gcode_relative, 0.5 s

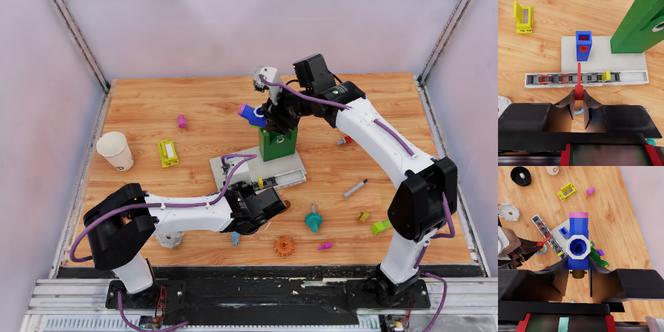R 381 -19 241, 32 72 -61, 94 -34 9, 34. L 249 68 83, 82 19 -54, 25 -97 4, 15. Camera -179 3 955, 51 4 -86, 1 -100 -4

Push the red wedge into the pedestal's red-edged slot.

T1 G91 G1 X-0.5 Y46.2 Z-34.4 A2.2 B1.7 C15.7 S0.0
T2 G91 G1 X-1.5 Y2.1 Z1.8 A-0.1 B-0.1 C-0.1 S0.0
